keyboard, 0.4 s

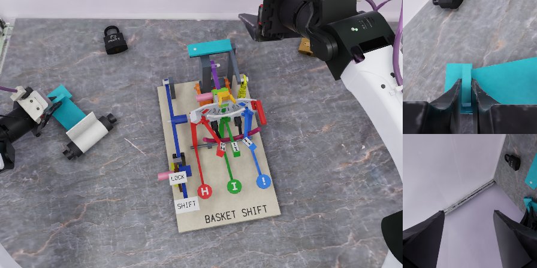R 80 528 511, -32 51 79, -4 83 -55, 60. L -357 821 470, 60 24 76, 66 40 -64, 10. Camera 868, -1 91 42, 100 1 0

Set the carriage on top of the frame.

R> x1 L> d1 r26 s1 x10
